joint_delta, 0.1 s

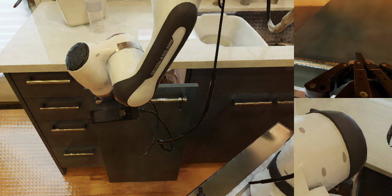R joints 8 23 20 -128 -54 132 108, 482 166 -86, 17 -45 -88, 63 73 -26, 1. Camera 5 423 479, 59 -41 -70, -57 -82 0

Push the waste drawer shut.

R486545452572472531446499
